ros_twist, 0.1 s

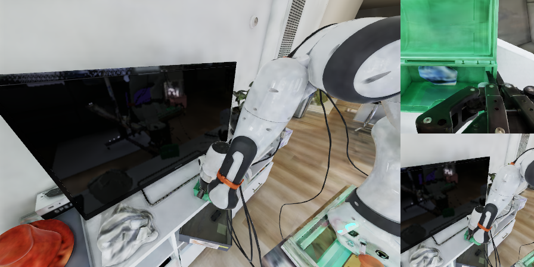R 411 363 57, 20 9 -98, -58 81 -4, 4. Camera 49 577 684, 74 -40 -54, -47 -88 2

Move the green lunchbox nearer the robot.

twist: {linear: {x: 0.000, y: 0.000, z: 0.000}, angular: {x: 0.00, y: 0.00, z: 0.00}}
gripper: {position: 0.000}
